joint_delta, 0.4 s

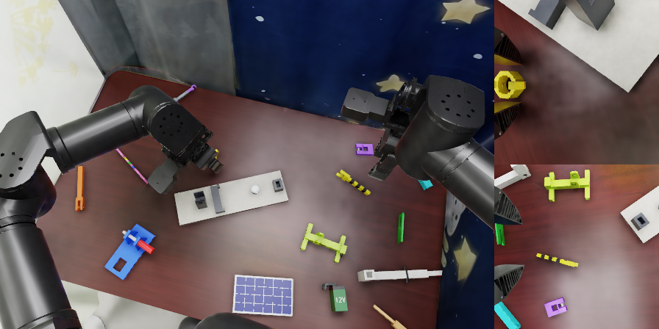R joints -115 -34 110 -90 -31 57 81, 506 -181 196, -11 3 -99, 99 -11 -11, 45. L joints -91 45 -100 -87 -61 -61 -32, 487 207 15, 21 -9 -97, 45 89 1, 43. Camera 148 14 969, 35 9 -93, 26 -97 0

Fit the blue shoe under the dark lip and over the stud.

R500500500500500500500501 L425522505476621428410532
